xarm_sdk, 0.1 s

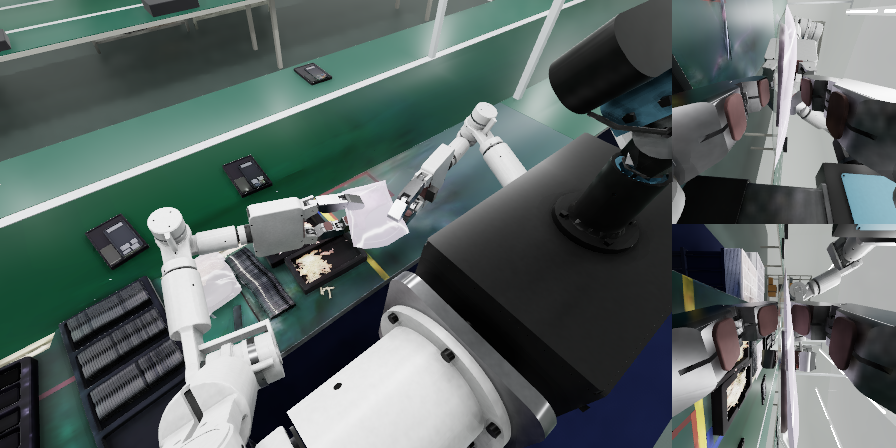R 350 -131 162, -26 97 -3, -1 3 100, 16. L 431 -82 167, -30 -95 -8, -3 -8 100, 56. Camera -24 318 832, 52 -38 -76, -59 -81 -1
right.set_servo_cartesian([350.2, -130.8, 162.2, 91.6, -0.1, -165.0])
right.set_gripper_position(135)
left.set_servo_cartesian([431.2, -82.1, 167.1, 94.8, -0.5, -17.5])
left.set_gripper_position(465)

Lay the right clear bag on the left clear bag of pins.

right.set_servo_cartesian([350.9, -131.6, 162.6, 91.4, 0.2, -165.0])
right.set_gripper_position(134)
left.set_servo_cartesian([428.3, -87.0, 168.1, 94.9, -0.5, -17.4])
left.set_gripper_position(247)
